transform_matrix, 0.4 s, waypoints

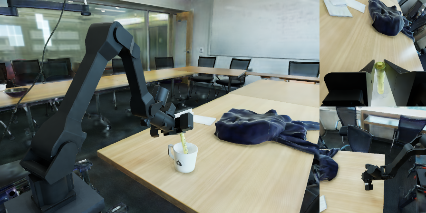R 502 53 135, 80 -13 -58, 15 -90 41, 15. Camera -100 -378 472, 71 64 -30, 67 -74 0
matrix: 0.576 0.153 0.803 0.502 0.421 -0.898 -0.131 0.053 0.701 0.413 -0.581 0.135; gripper: 0.015

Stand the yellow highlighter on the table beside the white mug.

matrix: 0.432 0.207 0.878 0.515 0.313 -0.947 0.069 0.077 0.846 0.245 -0.474 0.210; gripper: 0.010
